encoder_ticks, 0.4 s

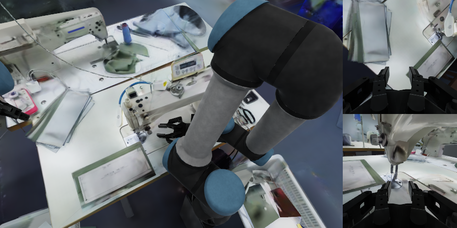R joints -251 -69 153 -100 -37 187, 340 -163 49, 57 81 -15, 82 -56 9, 34. L joints -181 -91 103 -103 -107 42, 482 255 290, 2 -30 -95, -69 -70 21, 38. Camera -28 -13 810, 47 -25 -85, -47 -88 0
-810,1266,3790,916,1632,4178,34,-7,1009,3218,874,825,2531,38

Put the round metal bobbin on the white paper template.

-708,1347,3779,566,1788,4526,34,-7,1009,3218,874,825,2531,38
